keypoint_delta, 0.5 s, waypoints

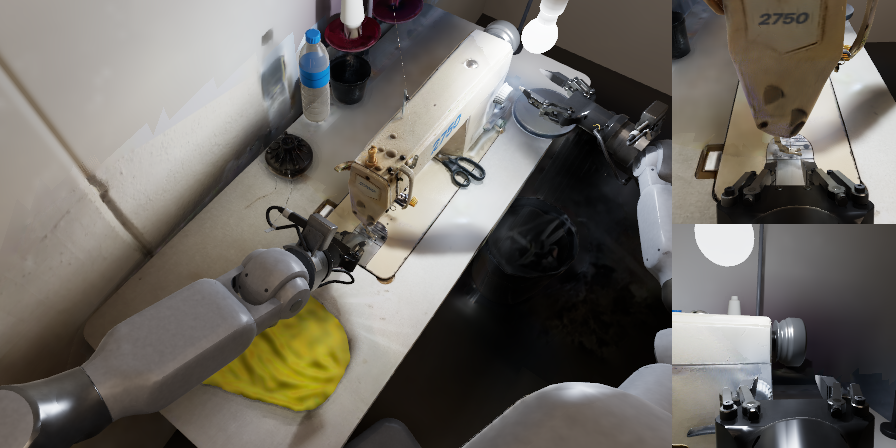R 405 697 741, -68 1 74, 73 -8 67, 65. L 43 810 434, 45 67 60, 80 1 -60, 26. Camera 852, 0 87 50, 100 0 0

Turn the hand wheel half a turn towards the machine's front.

R503472517502472511516539508 L500500500503500497496500503
